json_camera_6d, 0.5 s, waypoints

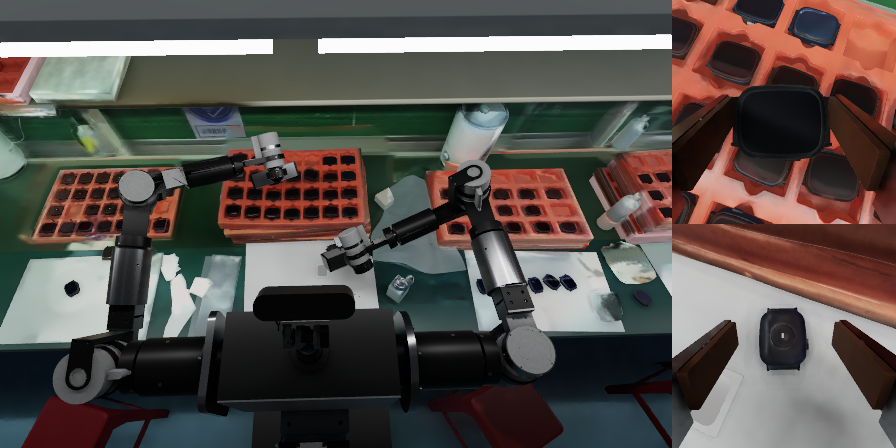R 1 83 1335, -25 -11 96, 92 -34 20, 56. L -215 -161 1322, -19 -9 98, 93 -33 15, 52. Camera 1271, 1 -49 -87
{"right": {"position": [0.001, 0.083, 1.335], "rotation": [-0.309, -0.933, -0.184, 0.918, -0.343, 0.198], "gripper": 0.056}, "left": {"position": [-0.215, -0.161, 1.322], "rotation": [-0.305, -0.940, -0.152, 0.932, -0.327, 0.154], "gripper": 0.052}}

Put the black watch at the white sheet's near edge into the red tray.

{"right": {"position": [-0.001, 0.087, 1.345], "rotation": [-0.307, -0.934, -0.181, 0.919, -0.340, 0.198], "gripper": 0.054}, "left": {"position": [-0.163, -0.241, 1.394], "rotation": [-0.027, -0.990, -0.139, 0.999, -0.030, 0.023], "gripper": 0.041}}
